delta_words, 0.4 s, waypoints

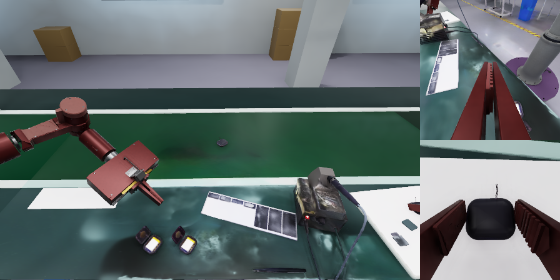R 690 584 374, -10 76 64, 99 1 15, 49. L -139 454 311, 75 47 -46, -53 2 -85, 0. Base. Camera 612, 0 63 78, 100 0 0

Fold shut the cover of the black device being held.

R left 1 away 2 tipaway 0 close 43 L right 0 B500500500
